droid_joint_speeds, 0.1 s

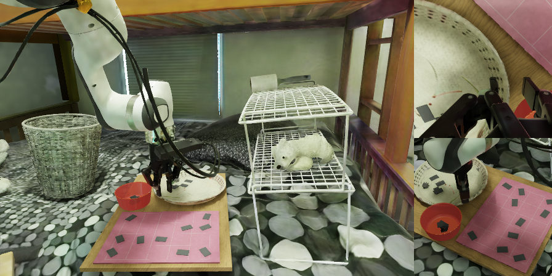R joints 7 32 19 -117 -19 147 -59, 524 256 69, -2 -1 -100, -99 -12 2, 36. Camera 225 -512 488, 50 82 -29, 85 -53 -4

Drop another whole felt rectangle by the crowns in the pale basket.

[-0.14, -0.47, -0.11, -0.80, 0.13, 0.41, 0.29, 0.59]
